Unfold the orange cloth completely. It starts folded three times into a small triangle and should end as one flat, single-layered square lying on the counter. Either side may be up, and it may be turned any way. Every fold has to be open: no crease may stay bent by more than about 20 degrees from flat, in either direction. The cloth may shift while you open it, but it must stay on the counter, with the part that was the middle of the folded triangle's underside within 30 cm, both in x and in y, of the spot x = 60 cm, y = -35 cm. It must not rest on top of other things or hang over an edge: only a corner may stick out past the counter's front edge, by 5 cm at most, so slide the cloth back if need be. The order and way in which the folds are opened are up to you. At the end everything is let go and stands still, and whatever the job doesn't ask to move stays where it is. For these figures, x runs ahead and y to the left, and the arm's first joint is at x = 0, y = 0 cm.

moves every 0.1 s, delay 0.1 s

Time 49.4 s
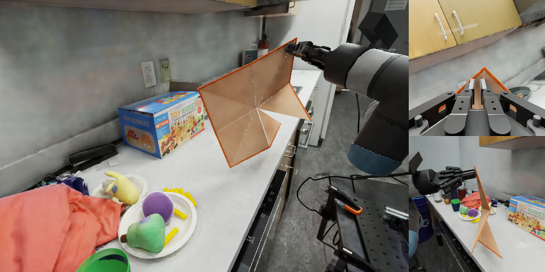C528 R552514383456482588579539548008

R502500495
R501500495
R501499496502500501491
R501499496
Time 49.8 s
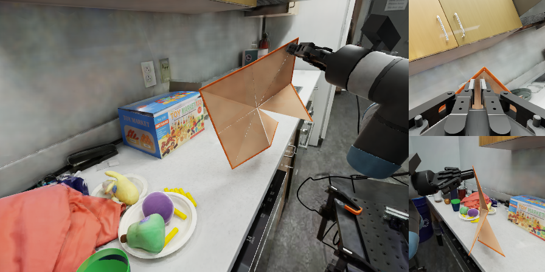C528 R552514382456480587579538548008

R502500496503500501491
R502500496
R502500495503500501491
R501500496
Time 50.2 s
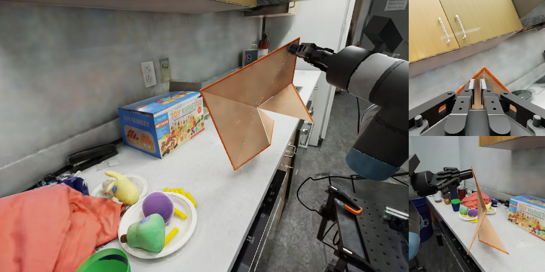C528 R552514381456478587578538549008

R501500497
R501500498
hold
hold
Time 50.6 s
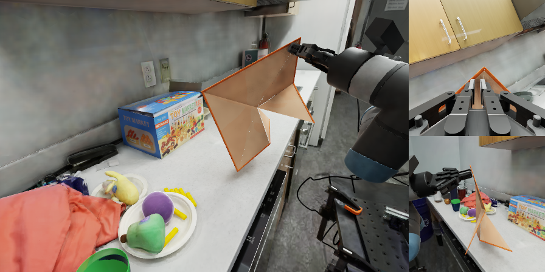C528 R553514380456477587578538550008

hold
hold
hold
hold
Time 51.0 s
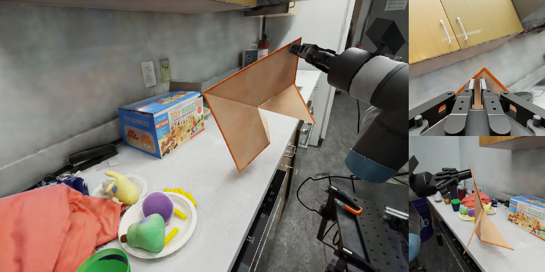C528 R553514380456476587578538550008

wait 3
R499500506499501498491
R498501512498501497491
R497501517497502495491
R497501521496502494491
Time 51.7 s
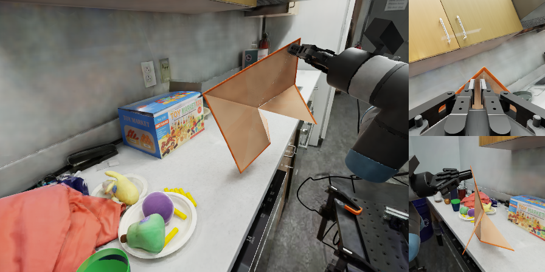C528 R553514381456478587579537549008

R497500524496502494491
R497500525496502493491
R497500526496503493491
R497500521496502495491
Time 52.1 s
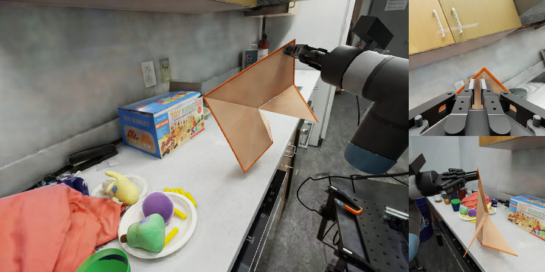C528 R552515387457484589582534546008

R497500521496502495491
R497500521496502495491
R496500522496502495491
R496501524495502494491
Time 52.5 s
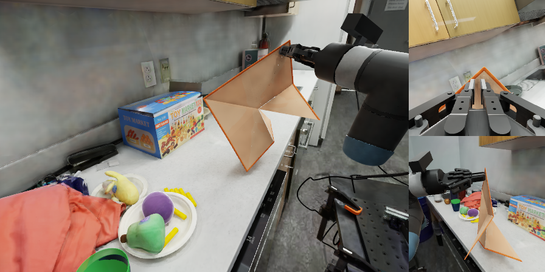C528 R551516392457490590584532544008

R496501525495502494491
R496501525495501494491
R496501525495501494491
R497500522496501495491
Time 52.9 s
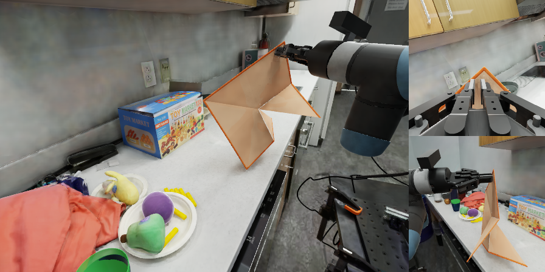C528 R550517397458495591586529541008

R497501522495501495491
R497501522495501496491
R496502523494501496491
R496502524494501496491
